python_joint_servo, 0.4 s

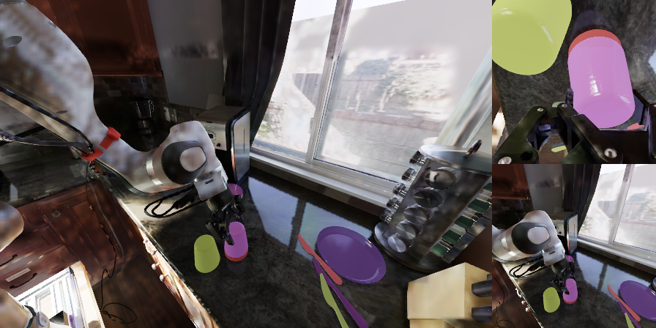R joints -51 -4 36 -146 -41 149 98, 456 -174 79, 8 -41 -91, 98 21 -1, 63. Camera 218 -415 504, 67 57 -48, 65 -76 0
arm.servo_j([-0.895, -0.066, 0.629, -2.555, -0.724, 2.608, 1.707])
arm.gripper.move(0.063)

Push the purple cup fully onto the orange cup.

arm.servo_j([-0.893, -0.066, 0.631, -2.564, -0.718, 2.613, 1.708])
arm.gripper.move(0.081)
